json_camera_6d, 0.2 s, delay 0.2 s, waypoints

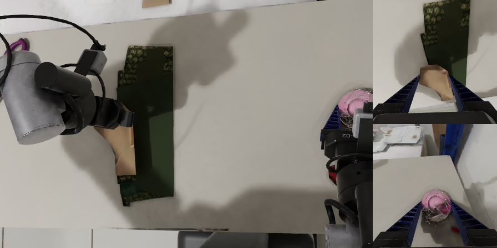R 319 -27 770, 18 -75 63, 97 1 -26, 72. L -150 -14 852, 27 5 96, 95 16 -27, 79. Camera 839, -26 -4 -96
{"right": {"position": [0.319, -0.027, 0.770], "rotation": [-0.188, -0.657, -0.730, 0.966, 0.011, -0.258], "gripper": 0.072}, "left": {"position": [-0.150, -0.014, 0.852], "rotation": [0.168, -0.986, -0.001, 0.948, 0.162, -0.274], "gripper": 0.079}}

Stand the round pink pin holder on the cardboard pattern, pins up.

{"right": {"position": [0.288, -0.030, 0.753], "rotation": [-0.187, -0.650, -0.737, 0.967, 0.011, -0.255], "gripper": 0.045}, "left": {"position": [-0.095, -0.035, 0.851], "rotation": [0.171, -0.985, -0.002, 0.948, 0.165, -0.271], "gripper": 0.038}}
